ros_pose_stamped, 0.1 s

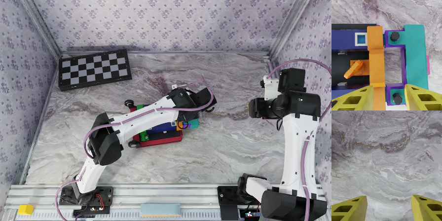R 236 -331 261, 46 2 -89, 0 -100 -2, 45. L 288 -67 161, 51 1 -86, 16 -98 8, 29. Camera -170 -2 953, 50 0 -86, 0 -100 0
right_pose: {position: {x: 0.2355, y: -0.3312, z: 0.2610}, orientation: {x: -0.972, y: 0.002, z: -0.235, w: 0.009}}
right_gripper: {position: 0.0450}
left_pose: {position: {x: 0.2878, y: -0.0670, z: 0.1608}, orientation: {x: 0.960, y: 0.086, z: 0.266, w: 0.018}}
left_gripper: {position: 0.0294}

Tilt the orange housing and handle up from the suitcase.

right_pose: {position: {x: 0.2428, y: -0.3330, z: 0.2570}, orientation: {x: -0.970, y: -0.010, z: -0.243, w: 0.003}}
left_pose: {position: {x: 0.2862, y: -0.0552, z: 0.1424}, orientation: {x: 0.964, y: 0.076, z: 0.254, w: -0.025}}
left_gripper: {position: 0.0304}
